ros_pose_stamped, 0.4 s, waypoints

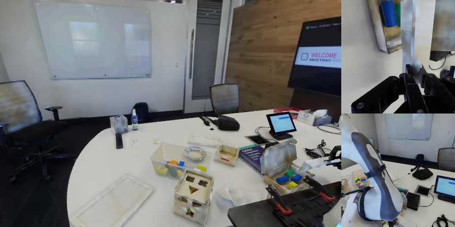R 288 -388 152, 66 1 -75, 75 -4 66, 15. Camera -148 615 679, 89 -28 -36, -30 -96 2
pose: {position: {x: 0.2875, y: -0.3884, z: 0.1519}, orientation: {x: 0.673, y: 0.649, z: 0.258, w: 0.243}}
gripper: {position: 0.0147}

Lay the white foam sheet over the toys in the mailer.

pose: {position: {x: 0.3407, y: -0.2539, z: 0.1641}, orientation: {x: 0.609, y: 0.714, z: 0.264, w: 0.224}}
gripper: {position: 0.0004}
